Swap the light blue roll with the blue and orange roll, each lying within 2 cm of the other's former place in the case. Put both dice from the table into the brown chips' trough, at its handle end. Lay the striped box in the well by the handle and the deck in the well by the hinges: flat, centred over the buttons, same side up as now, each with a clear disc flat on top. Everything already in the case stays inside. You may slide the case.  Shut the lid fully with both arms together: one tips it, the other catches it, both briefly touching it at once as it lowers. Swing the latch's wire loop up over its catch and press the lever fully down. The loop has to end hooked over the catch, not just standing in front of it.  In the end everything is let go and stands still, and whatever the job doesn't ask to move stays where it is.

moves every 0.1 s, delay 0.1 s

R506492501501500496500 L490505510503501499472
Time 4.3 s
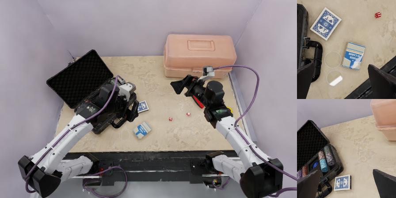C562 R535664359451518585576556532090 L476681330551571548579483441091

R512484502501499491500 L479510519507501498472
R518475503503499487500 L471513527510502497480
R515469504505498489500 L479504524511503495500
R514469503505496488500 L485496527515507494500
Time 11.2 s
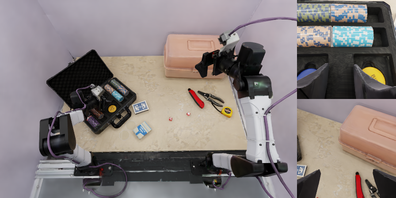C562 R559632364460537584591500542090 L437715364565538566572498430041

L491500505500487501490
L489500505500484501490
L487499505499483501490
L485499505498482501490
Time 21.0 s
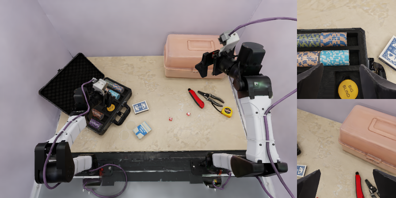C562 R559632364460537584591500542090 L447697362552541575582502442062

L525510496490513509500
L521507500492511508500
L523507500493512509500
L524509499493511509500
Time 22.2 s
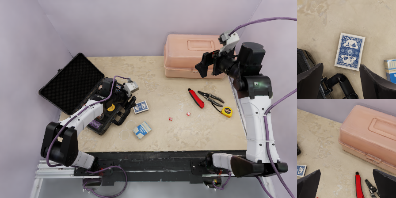C562 R559632364460537584591500542090 L479704355569562537547501412062

L507516503496509507500
L505513504497507505500
L504511506497506504500
L502510505497505504500
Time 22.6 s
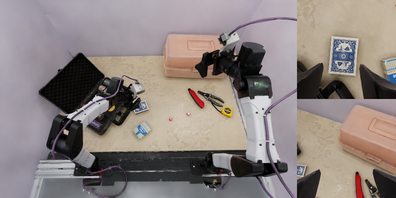C562 R559632364460537584591500542090 L483707354569566529539500408062

L502510506498504504500
L501509506498504503500
L501509506498504503500
L500509507497503503500
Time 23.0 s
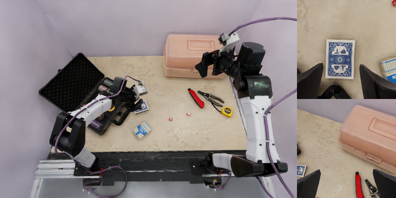C562 R559632364460537584591500542090 L485709353570567525534500406062

L498507508498502503500
L496505508498501502500
L494504507
L494504508
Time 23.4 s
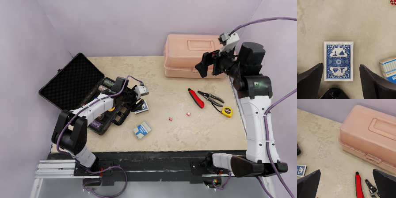C562 R559632364460537584591500542090 L486710353569568523532499405062

L494504508
L494504509
L494504507
L495503505
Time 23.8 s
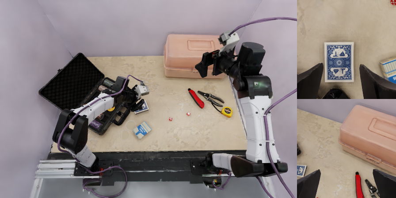C562 R559632364460537584591500542090 L487710354569569522531499405062

L494502503
L496500503
L498499502
hold
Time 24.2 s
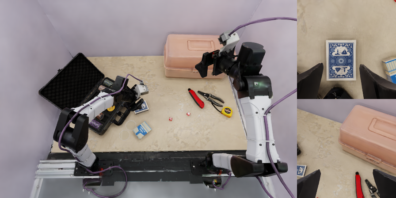C562 R559632364460537584591500542090 L485711355569570522532498405062

hold
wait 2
L502504502500499500520
L505508503500499500520
L505517503500499500515
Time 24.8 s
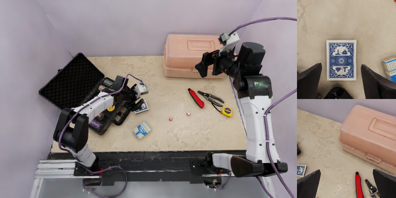C562 R559632364460537584591500542090 L485712355568570521532498405081

L504522504
L504522503
L502523500
L501521498
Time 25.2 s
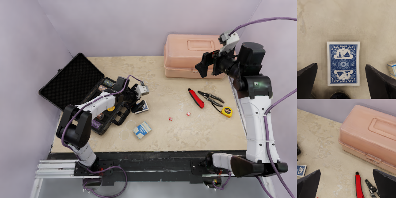C562 R559632364460537584591500542090 L486717356568570521532498405082

L502517498
L502515498
L501515497
L501516496
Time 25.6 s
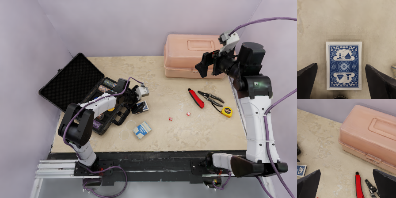C562 R559632364460537584591500542090 L486720357569569522532499405082

L500517496
L501515496
L500512496
L500509496
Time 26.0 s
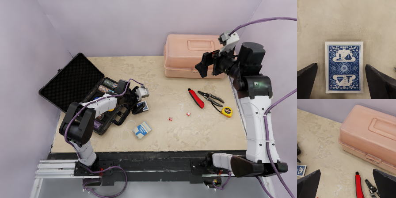C562 R559632364460537584591500542090 L486722357569569522532499405082

L500508496
L500508495
L500508495
L500507495
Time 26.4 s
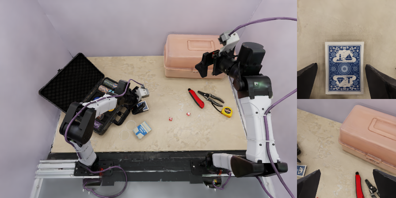C562 R559632364460537584591500542090 L486723356569569522532499405082

L500504498
hold
hold
hold
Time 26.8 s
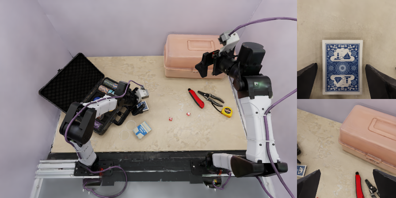C562 R559632364460537584591500542090 L486724356569569522532498405082

hold
hold
L500501499500500501460
L500501499500500501460
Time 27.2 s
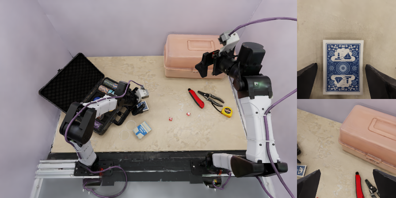C562 R559632364460537584591500542090 L486724356569569523533499406071

L500501499500500500460
L500500499500500500460
L500500499500500500460
L500500499500500500460
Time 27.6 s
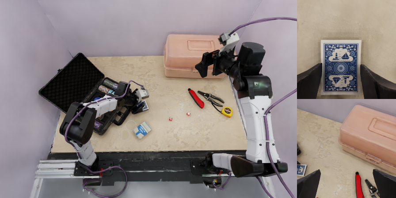C562 R559632364460537584591500542090 L486724356568569523533499406063

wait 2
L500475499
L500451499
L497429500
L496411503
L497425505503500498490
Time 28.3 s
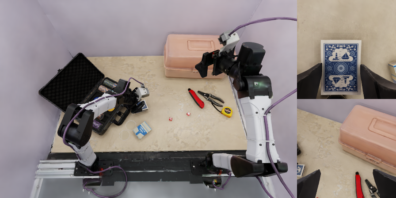C562 R559632364460537584591500542090 L486713356567571522533497406063

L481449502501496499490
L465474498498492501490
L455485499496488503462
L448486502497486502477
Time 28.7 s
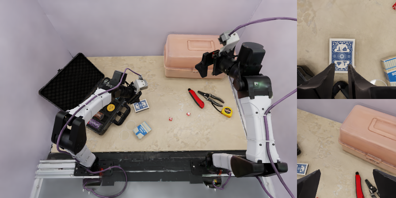C562 R559632364460537584591500542090 L481702357566570526538499407013

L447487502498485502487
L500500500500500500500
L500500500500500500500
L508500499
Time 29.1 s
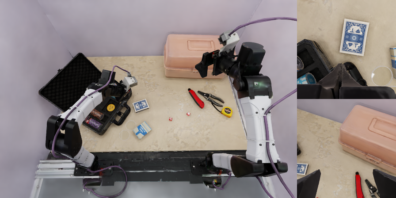C562 R559632364460537584591500542090 L473702358563572529544498410000

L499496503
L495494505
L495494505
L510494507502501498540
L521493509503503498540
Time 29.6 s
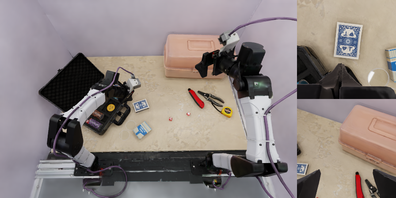C562 R559632364460537584591500542090 L475702357563572528543497410007

L529493510503505497540
L528498511504505497540
L522501511505505497540
L514503511505503497526
